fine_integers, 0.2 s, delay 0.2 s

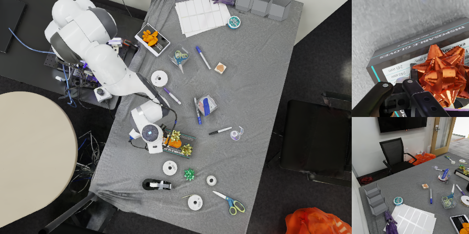R 484 -359 71, 0 0 -100, 38 93 0, 51. Camera 601 -371 1312, -4 12 -99, 96 30 0
48428,-35884,7081,-6037,-30808,-16,5136

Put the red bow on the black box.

48379,-35833,7192,-6099,-30772,17,1147
